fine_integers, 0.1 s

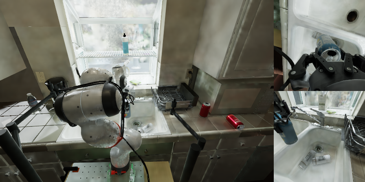R 353 -26 128, 2 -15 -99, 94 33 -3, 67. Camera -478 -87 735, 88 -2 -48, -3 -100 0
35255,-2553,12831,17459,24798,-1764,6698

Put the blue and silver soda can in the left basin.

36049,1534,12915,17618,24630,-1701,6660
